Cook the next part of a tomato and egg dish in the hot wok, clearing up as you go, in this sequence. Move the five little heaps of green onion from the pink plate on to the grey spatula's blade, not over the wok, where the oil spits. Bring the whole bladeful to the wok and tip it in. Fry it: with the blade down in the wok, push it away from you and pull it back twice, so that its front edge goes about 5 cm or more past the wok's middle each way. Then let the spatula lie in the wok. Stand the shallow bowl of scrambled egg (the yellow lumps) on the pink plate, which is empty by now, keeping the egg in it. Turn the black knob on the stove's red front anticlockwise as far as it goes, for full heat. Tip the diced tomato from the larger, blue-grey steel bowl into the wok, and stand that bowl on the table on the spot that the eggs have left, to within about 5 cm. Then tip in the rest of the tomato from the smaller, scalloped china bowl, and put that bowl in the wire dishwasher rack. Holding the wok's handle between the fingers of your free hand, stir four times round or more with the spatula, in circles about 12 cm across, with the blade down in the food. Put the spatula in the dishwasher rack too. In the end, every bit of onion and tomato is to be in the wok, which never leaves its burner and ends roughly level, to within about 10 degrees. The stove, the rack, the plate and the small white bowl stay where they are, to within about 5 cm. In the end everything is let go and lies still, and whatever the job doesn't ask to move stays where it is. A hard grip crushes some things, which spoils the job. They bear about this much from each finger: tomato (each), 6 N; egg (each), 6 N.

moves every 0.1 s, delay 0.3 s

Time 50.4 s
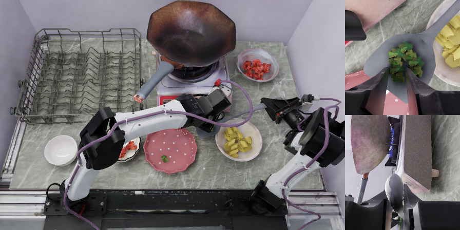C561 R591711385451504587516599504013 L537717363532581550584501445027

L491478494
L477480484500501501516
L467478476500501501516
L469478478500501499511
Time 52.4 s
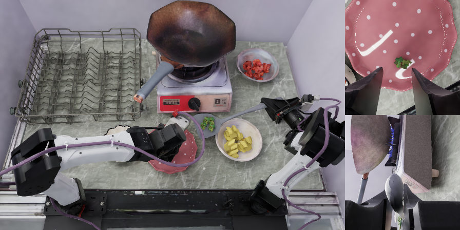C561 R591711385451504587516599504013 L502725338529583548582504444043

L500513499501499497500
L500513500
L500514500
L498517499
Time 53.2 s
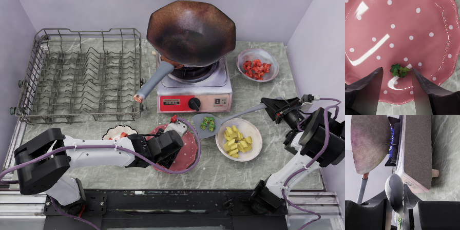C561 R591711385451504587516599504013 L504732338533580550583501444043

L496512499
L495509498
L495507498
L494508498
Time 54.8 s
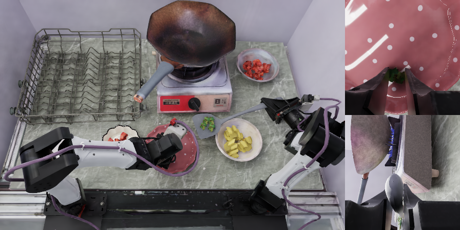C561 R591711385451504587516599504013 L504737338533580550583500444024

L498460499
L502442500
L507428503
L517434508
L521447512
L527468515
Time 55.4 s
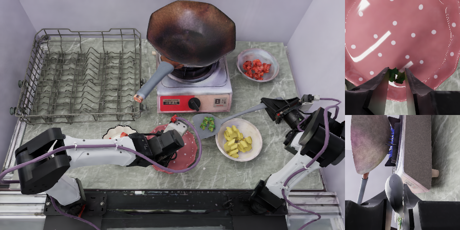C561 R591711385451504587516599504013 L503729338531581549583502444024

L532485518
L530495518499501503490
L532494520
L536489523
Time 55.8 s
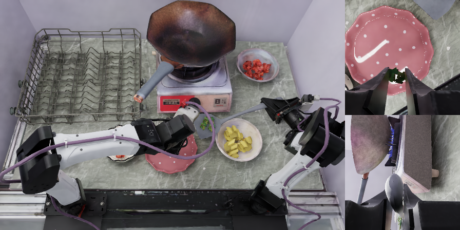C561 R591711385451504587516599504013 L512713342534579550583500444024

L538486524
L538489523
L532493519
L528495517
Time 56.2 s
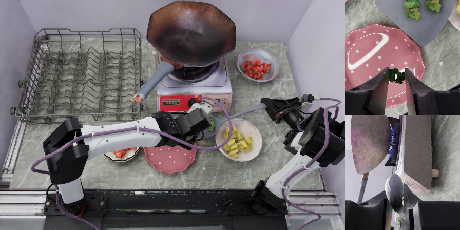C561 R591711385451504587516599504013 L522715348531581550584502445024

L521494513
L517494511
L515494510
L515494510
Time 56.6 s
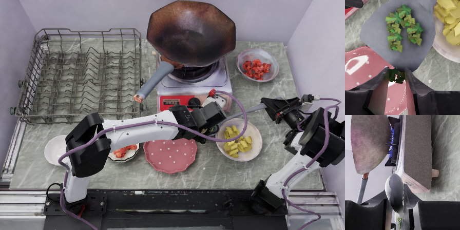C561 R591711385451504587516599504013 L532716353531581550584502446024

L513495509
L511496508
L509496506
L509496506
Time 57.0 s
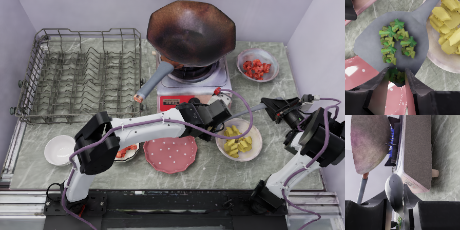C561 R591711385451504587516599505013 L536717356531581550584502446024

L510497506
L509497506
L507496504
L504496503
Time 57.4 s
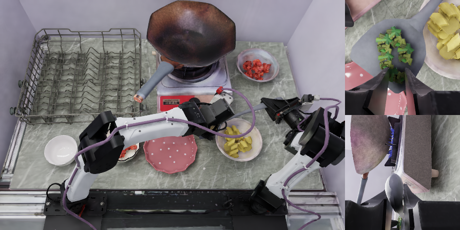C561 R591711385451504587516599505013 L539718357531580551584502446024

L503495502
L503495502
L503495502
L503495502
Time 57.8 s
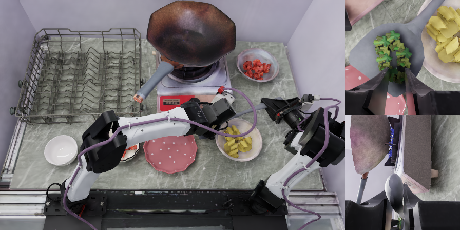C561 R591711385451504587517598505013 L540718358531580551584502446024

L503495501
L502497500
L502498499
hold
hold
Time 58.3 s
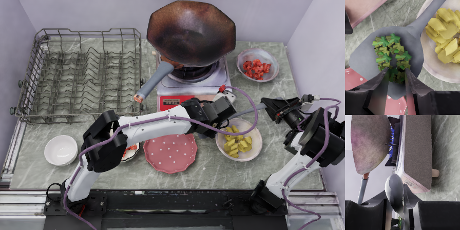C561 R591711385451504587515599504013 L540717358532580550583502444024

hold
hold
hold
L500500500500499499514
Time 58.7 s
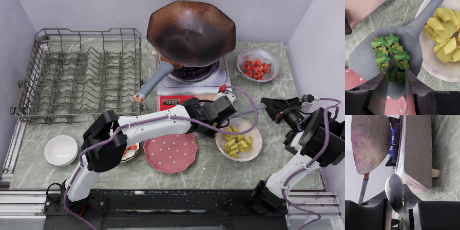C561 R591711385451504587515599504013 L540717358532581550583501444024

L500500500500499499514
L500500500500499499513
hold
L500496500
L500491500
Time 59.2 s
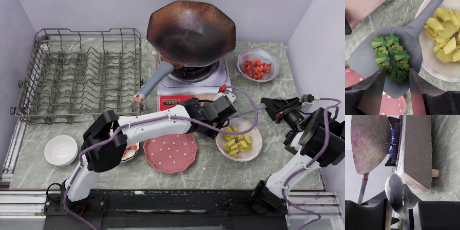C561 R591711385451504587516599504013 L540717358532581549583501444036

L495483496
L490474493
L479473484
L470468477
L468467476501499497500
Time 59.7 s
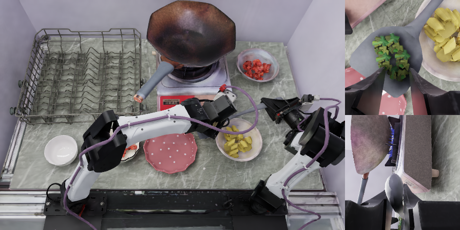C561 R591711385451504587516599504013 L540717358532581549583502444037

L465473473501499497500
L465483471
L459494467
L470494476
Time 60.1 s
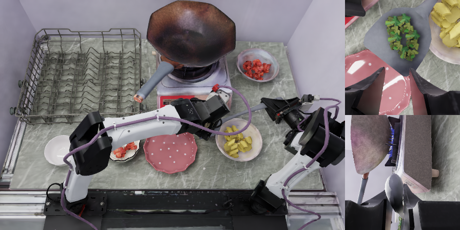C561 R591711385451504587516599504013 L532711354532581549583501444037

L473490479502499497500
L475489481503498497500
L471493480503498498500
L474492482503498498500
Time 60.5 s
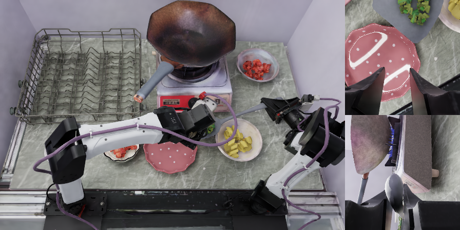C561 R591711385451504587516599504013 L522709345531582547582501443037

L480492487503498498500
L482494490503497499500
L484497491502497500500
L483499492502497500500
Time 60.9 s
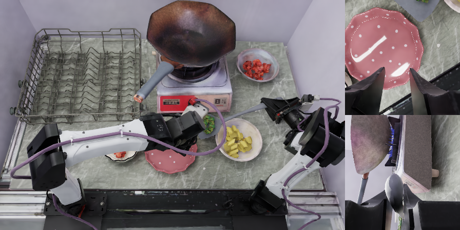C561 R591711385451504587516599504013 L515708339533582547582500443037

L483498492502498501500
L483498493502498501500
L484497493502498501500
L484499493502498501500
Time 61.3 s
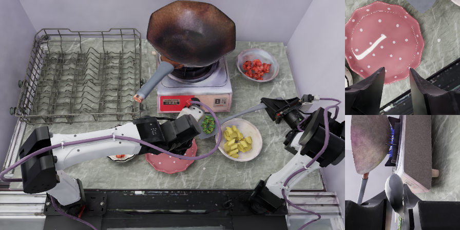C561 R591711385451504587516599504013 L512707337533581548582500443037

L485499494502498501500
L487499495502498501500
L489499497502498501500
L490500498502498501500
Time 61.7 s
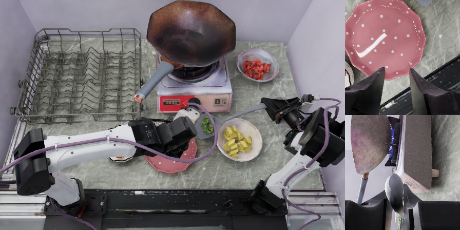C561 R591711385451504587516599504013 L510707335534581548582499443037

L490500498502498501500
L491500498502498501500
L491499499502498501500
L493499499
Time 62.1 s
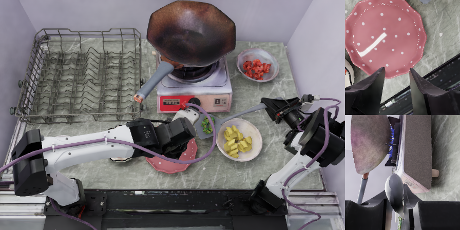C561 R591711385451504587516599504013 L509707335534581548582499443037

L495499500
L497501500
L499502500
hold
